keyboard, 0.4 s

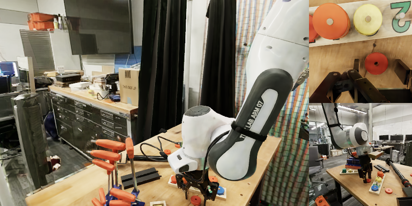R 141 484 496, 8 99 14, 88 0 -48, 54. Camera 497, 0 26 96, 100 1 0

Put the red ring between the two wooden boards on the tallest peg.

> r6 s1 x54
